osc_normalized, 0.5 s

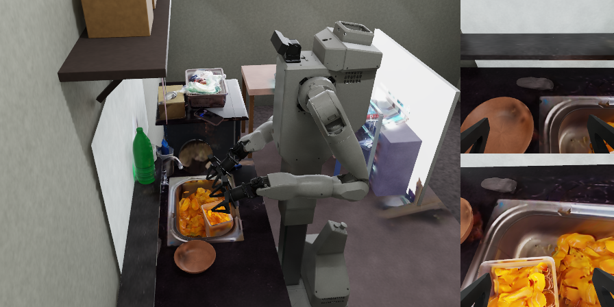R 448 30 188, 72 32 -62, 25 -95 -19, 89. L 453 255 251, 94 2 -34, 2 -100 -1, 89. Camera 509 1586 1419, -8 -82 -56, -100 10 0

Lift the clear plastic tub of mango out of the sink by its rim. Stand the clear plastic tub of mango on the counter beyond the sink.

[-0.123, -0.002, -0.197, -0.131, 0.127, 0.042, -0.97, 0.000, 0.000, 0.000, 0.000, 0.000, 0.000, -0.98]
